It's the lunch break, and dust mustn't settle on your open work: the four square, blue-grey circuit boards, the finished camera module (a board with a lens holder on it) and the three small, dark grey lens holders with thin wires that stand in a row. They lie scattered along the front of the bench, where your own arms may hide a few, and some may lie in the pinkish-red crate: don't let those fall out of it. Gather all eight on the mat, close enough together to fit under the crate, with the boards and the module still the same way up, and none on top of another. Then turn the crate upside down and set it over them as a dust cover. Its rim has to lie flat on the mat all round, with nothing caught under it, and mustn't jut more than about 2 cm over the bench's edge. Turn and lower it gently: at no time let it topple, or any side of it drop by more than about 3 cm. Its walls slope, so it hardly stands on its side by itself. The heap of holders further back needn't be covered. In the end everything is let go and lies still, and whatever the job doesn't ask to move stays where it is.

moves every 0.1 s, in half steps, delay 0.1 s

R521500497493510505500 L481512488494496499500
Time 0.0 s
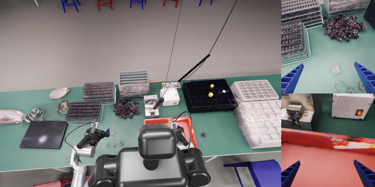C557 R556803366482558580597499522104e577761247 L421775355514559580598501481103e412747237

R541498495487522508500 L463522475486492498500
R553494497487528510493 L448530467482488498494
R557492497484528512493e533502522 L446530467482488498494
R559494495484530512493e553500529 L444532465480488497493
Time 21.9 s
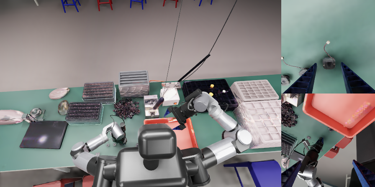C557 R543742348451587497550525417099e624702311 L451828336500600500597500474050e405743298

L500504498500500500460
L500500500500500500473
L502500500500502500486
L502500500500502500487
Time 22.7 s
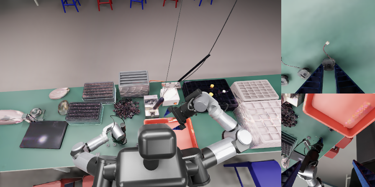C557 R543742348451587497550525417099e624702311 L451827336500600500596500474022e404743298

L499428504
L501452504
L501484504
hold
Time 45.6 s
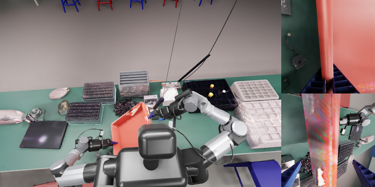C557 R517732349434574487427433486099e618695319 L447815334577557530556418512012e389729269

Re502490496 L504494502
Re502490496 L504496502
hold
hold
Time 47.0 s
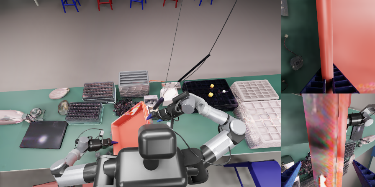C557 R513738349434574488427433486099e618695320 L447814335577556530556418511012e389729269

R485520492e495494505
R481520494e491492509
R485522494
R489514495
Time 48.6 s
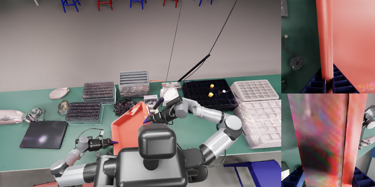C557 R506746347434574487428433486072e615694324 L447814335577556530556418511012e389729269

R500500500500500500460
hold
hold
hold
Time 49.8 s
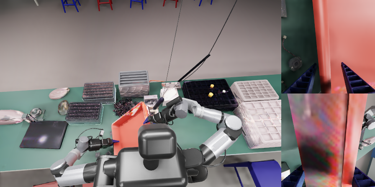C557 R506747346434574486427433486072e614694324 L448813335577556530555417511051e389729269

hold
R500494500501500494490
R500488500504500488490
R496486499505494480490 L491494495
R494486499505490474490 L481486492
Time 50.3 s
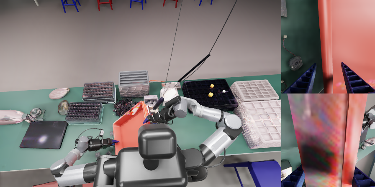C557 R506745346439578487423438484072e612691326 L447813335577556530555418511051e389728269

R486476500508484473490e436452542 L471476492
R482468502510480471490e424442541 L467470492
R476466501510478471490 L469464494502500502500
R472468500510478471490 L472460496501502504500
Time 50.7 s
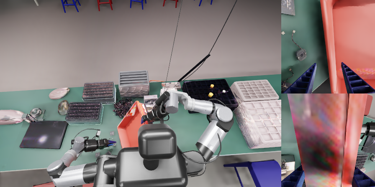C557 R503739346458590485415455471072e598683335 L441809333577557530556418512051e387723267

R468466500512478471490 L476458499499502504500
R466464500514478472490e400440511 L476456499499502504500
R466468502515476474490e401444501 L478456499499502506500
R467472502515476474490 L480456501499502506500
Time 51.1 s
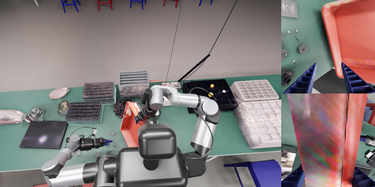C557 R496732345479597488415476453072e578673340 L435800332575560528559420512051e385714267

R471480502515474478490 L480456501501502506500
R473486503515472480490 L480456501501504506500
R481492504514470484490 L480456501499504506500
R488496502512468487490 L480454501499502506500
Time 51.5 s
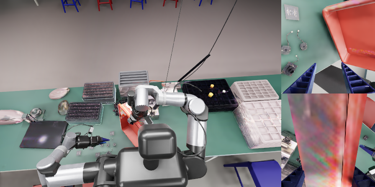C557 R490728345496600496425494434072e561667339 L431791332573563527563423511051e384703268

R497498506507456493490 L480456499501502506500
R501500504502444496490e490526513 L480458499501504506500
R503502504500432498490e496532518 L478458499499504506505e508444513
R502502500498422500490 L480456499499502506505e504474484
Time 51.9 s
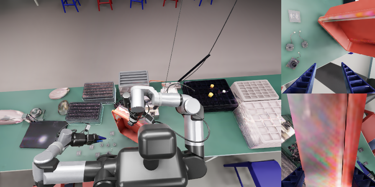C557 R488728345500600500456500410072e556669339 L426782332570566526567426510053e385691270

R502502502500418500490 L480456499499502506500
R504502502500414498490 L476454501499502506500
R504502501500412498490 L477452505501502506500
R504502502500410498490 L477454505501502506500
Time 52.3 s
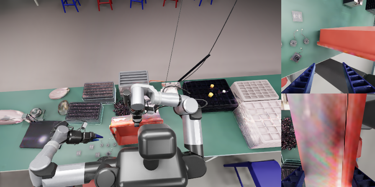C557 R488728345500600500512500401072e555673341 L422775331568570523570429510056e385689266

R504502502500412498490 L477454505503502506500
R504502502498412498490e488498496 L475454505503502506500
R504502502500418498490e489492495 L475454503501502506500
R503502504502426498490 L475456503501502506500
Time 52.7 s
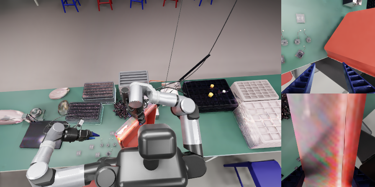C557 R488728345500600500578500438072e551675342 L417764331565573521573433509056e386689261

R504502502500432498490 L475454503501500506500
R504502501498440498490 L475454503499500506500
R498502502500454502490e497488494 L477454505501502506500
R492500501501466504490e503482494 L475456505501502506500
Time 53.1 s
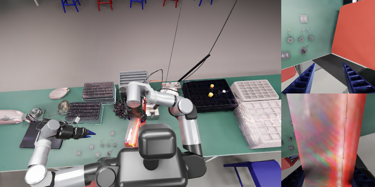C557 R488728345499600499599501483072e549676341 L412755331562576520576436508056e386689260

R488498502503474508490 L475454503501502506505
R484500500501478510490 L477456503501502506505
R490500501501488508490 L487472504
R492500503501494506490 L489476505501500504500
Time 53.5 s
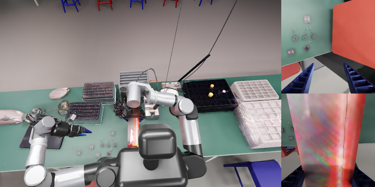C557 R484728344492600499600508502072e550674341 L408747331559579519579439507060e386688260

R490500503501496508490e512492500 L488476502
R490500501499496508490e512492498 L487474504501502504500
R496500501499496504490 L490480503
L496486503
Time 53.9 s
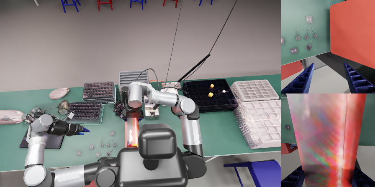C557 R482727344486599499599514506072e551674341 L406743331557580518581441507061e386687261

R500502502 L496490501
R500500502500500502490 L494488501
R500500502 L494488501502500502500
R500502502 L496488501
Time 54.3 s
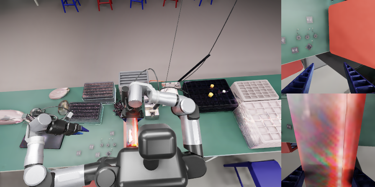C557 R481727344484599498598516507072e552674341 L404741331556581518581442507061e386687262

R500502502500500502490 L496488501
R498502502 L496488501500500502500
L498492502
L500494502
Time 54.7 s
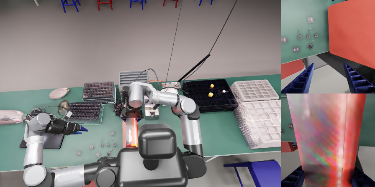C557 R480727344483598498598517507072e552674341 L404740331555581518582443507061e386686262

L498498502
hold
hold
hold
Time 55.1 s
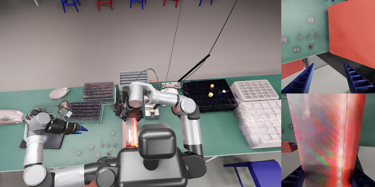C557 R480727344483598498598517507072e552674341 L403739331555582518582443507061e386686262

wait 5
R496498499502500502490
R492498499
R482496498499500508490
R472494496498500512490
R461496493498498518490
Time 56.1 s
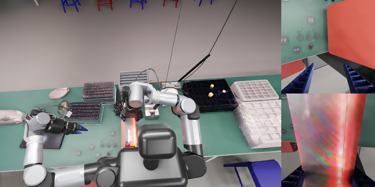C557 R478727344480598498598521507072e552675342 L403739332555582518582443507061e386686262

R455498492495498520490
R451502492495496522490
R448506493495496522490
R447514491495498522490
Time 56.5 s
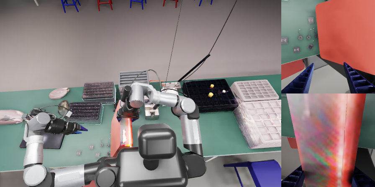C557 R469727343466594495594534508072e553678343 L403739332555582518582443507061e386686262

R447520491497498522490
R449524491497500522490e502550514
R449524489497500524490e502554512
R447526485495498524490
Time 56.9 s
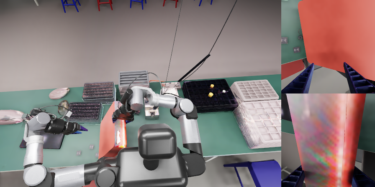C557 R458732342452587494587549508072e553686345 L403739332555582518582443507061e386686262

R449528487497498524490
R449534489497500522490
R449538489497500522490
R449540487497498522490
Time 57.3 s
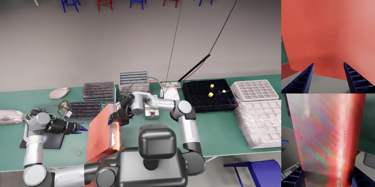C557 R447739341438578493578562507072e554696347 L403739332555582518582443507061e386686262

R449540487495498522490
R449542487495500522490
R449544489497500524490
R455544490497500520490
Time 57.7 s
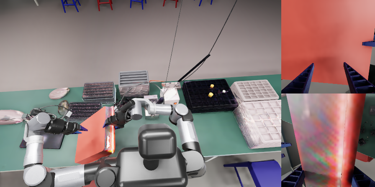C557 R437748340427567491567574506072e553708346 L403739332555582518582443507061e386686262

R461538489496500516490
R469528492498500514490e491546489
R482514496499500510490
R485508494497500508490
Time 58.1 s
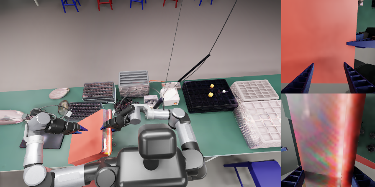C557 R430756339421560491560580506072e551718344 L403739332555582518582443507061e386686262

R482508496497500508490
R483512494499500508490
R486510496499500506490
R489504495
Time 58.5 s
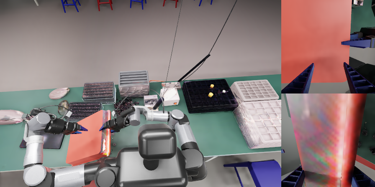C557 R428759339418557491557582505072e551722343 L403739332555582518582443507061e386686262

R489502495497500506490
R489504495499498506490
R491504495499500506490e498494502
R489504495e500492502
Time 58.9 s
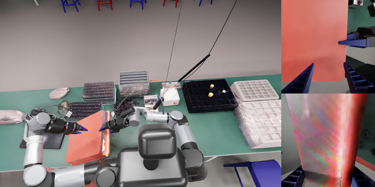C557 R426761338417555490555584505072e550724343 L403739332555582518582443507061e386686262

R492498497
R496494498
R495490493
R495492493
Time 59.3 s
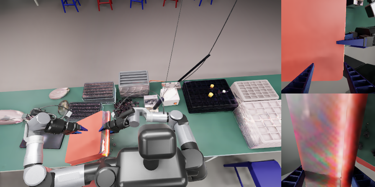C557 R426763338417555490554584504072e550723343 L403739332555582518582443507061e386686262

R495492495
R495492495
R497494496
R498494498
R498496500
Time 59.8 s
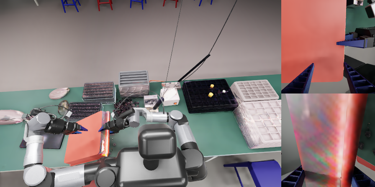C557 R426762338416554490554584505072e550723343 L403739332555582518582443507061e386686262

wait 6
R500510500
R500520500500498502490
R500530500
R500534500
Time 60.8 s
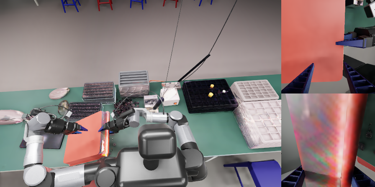C557 R425763338416553490552585505072e550724342 L403739332555582518582443507061e386686262

R500534498498500500490
R502534498498500502490
R502532498
R500526498e500504498
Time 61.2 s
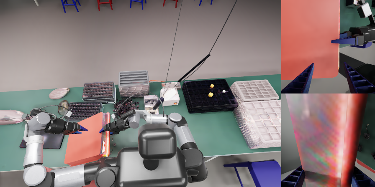C557 R425769338415552489551586505072e550728341 L403739332555582518582443507061e386686262

R501516496498500500532e500498502
R502508498500500498532
R504510501500500498526
R506512499500500498507
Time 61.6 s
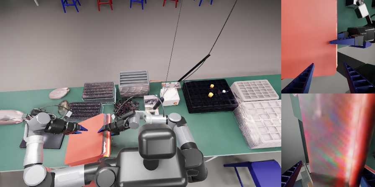C557 R424770338414550489550586504099e549728341 L403739332555582518582443507061e386686262

R506512499
R506512499
R506510499
R508512501
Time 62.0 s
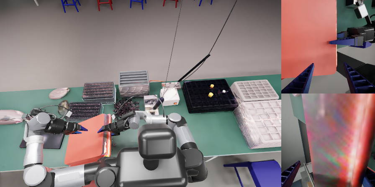C557 R424771338414551489550586504103e550728340 L403739332555582518582443507061e386686262

R512514502
R518526500
R522536501500500502500
R524548501498500504500
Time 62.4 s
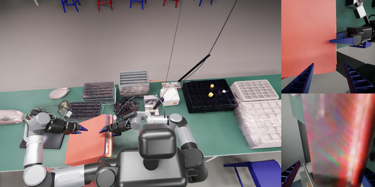C557 R427775338415551489551586504103e552731340 L403739332555582518582443507061e386686262

R526552501
R526556503498502504500
R524554503
R522554503498502504500
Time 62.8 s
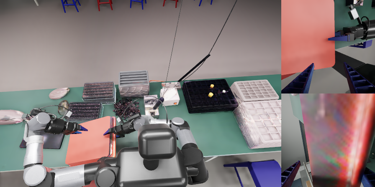C557 R432786338413549489548587504103e556739336 L403739332555582518582443507061e386686262

R518552502
R516554502498502504500
R512552500499500506500
R512554500
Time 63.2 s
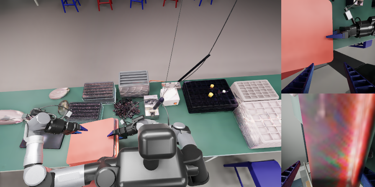C557 R436797339412546489546589504103e558746330 L403739332555582518582443507061e386686262

R510552499498502504500
R508552499
R508554501496500503500
R506546501
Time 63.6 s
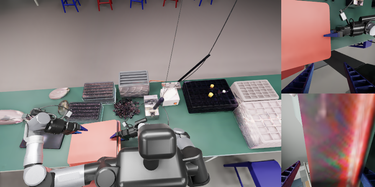C557 R439808339411544489543590505103e556753323 L403739332555582518582443507061e386686262

R504542501498502504500
R502528500
R500518498
R506504499
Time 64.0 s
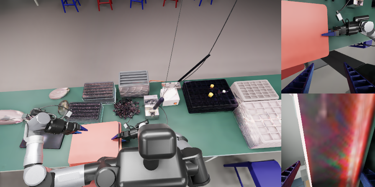C557 R440816339410542489542591504103e553756319 L403739332555582518582443507061e386686262

R512500498e519496510
R524498501e528496514
R530502500
R530498500
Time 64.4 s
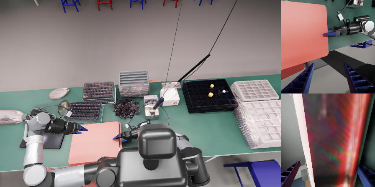C557 R443816340410542489542591504103e556756320 L403739332555582518582443507061e386686262

R533500498
R534498498
R536498499
R534488500
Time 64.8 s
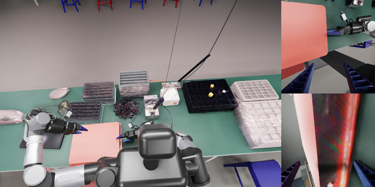C557 R450816340410541489541591504103e563756320 L403739332555582518582443507061e386686262

R530478500
R525456497
R523438497
R520414499
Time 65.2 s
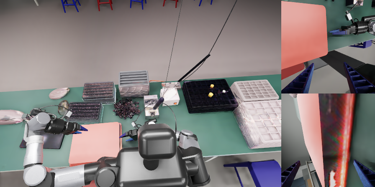C557 R457809341410542489542591502103e572753322 L403739332555582518582443507061e386686262

R521402497
R517408496
R513422496
R507460495
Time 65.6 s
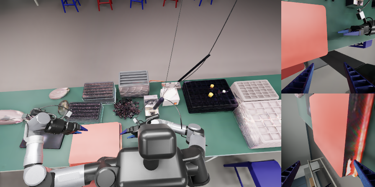C557 R461791341410541489541591502103e582744329 L403739332555582518582443507061e386686262

R502490496
R502504496
hold
hold
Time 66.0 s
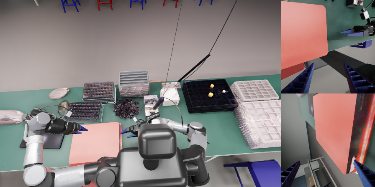C557 R461787341410541489541591504103e584741330 L403739332555582518582443507061e386686262

hold
hold
hold
hold
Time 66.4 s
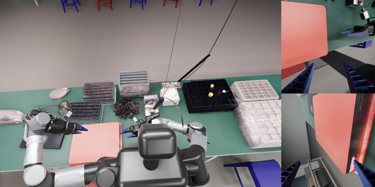C557 R461787341410541489541591503103e584741330 L403739332555582518582443507061e386686262

hold
hold
hold
hold
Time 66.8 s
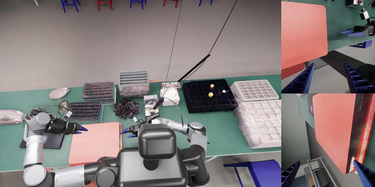C557 R461787341410541489541591503103e584741330 L403739332555582518582443507061e386686262

hold
hold
hold
hold
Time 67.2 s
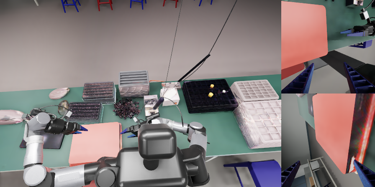C557 R461787341410541489541591503103e584741330 L403739332555582518582443507061e386686262

done
